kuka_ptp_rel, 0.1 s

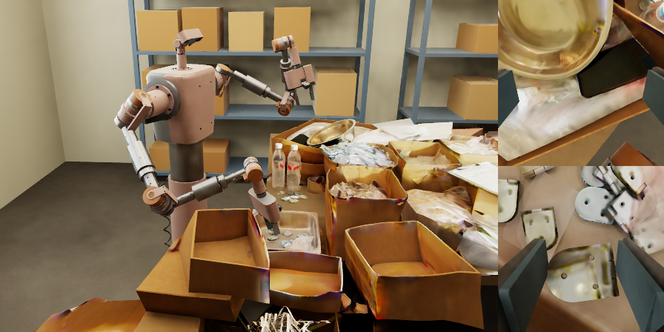R joints 140 -59 -124 -83 56 95 -20, 518 -306 72, 22 25 -94, 74 -67 0, 42. L joints -152 -76 113 -120 -55 149 -14, 458 391 420, 28 2 -96, -67 -72 -21, 78. Camera 944 -1737 868, -32 88 -34, 94 34 0

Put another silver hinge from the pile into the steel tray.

R: PTP_REL {A1 -0.52, A2 -0.18, A3 -0.31, A4 0.56, A5 -0.34, A6 -1.01, A7 -0.32}
R: GRIP(0.0)
